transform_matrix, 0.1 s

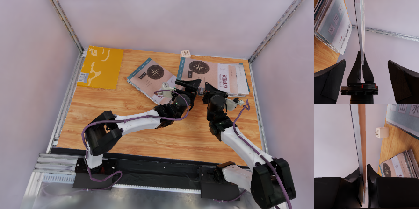R 398 -214 216, 95 -19 -24, -24 0 -97, 5. L 369 -148 234, 91 -35 -22, 23 0 97, 79. Camera -42 17 921, 41 1 -91, 7 -100 2
right matrix: -0.181 -0.241 0.954 0.398 -0.982 -0.002 -0.187 -0.214 0.047 -0.971 -0.236 0.216; gripper: 0.005
left matrix: 0.336 0.232 0.913 0.369 0.938 0.004 -0.346 -0.148 -0.084 0.973 -0.216 0.234; gripper: 0.079

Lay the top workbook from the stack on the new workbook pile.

right matrix: -0.178 -0.249 0.952 0.397 -0.983 -0.004 -0.184 -0.213 0.050 -0.968 -0.244 0.214; gripper: 0.000
left matrix: 0.339 0.253 0.906 0.401 0.938 -0.021 -0.345 -0.151 -0.069 0.967 -0.245 0.219; gripper: 0.065
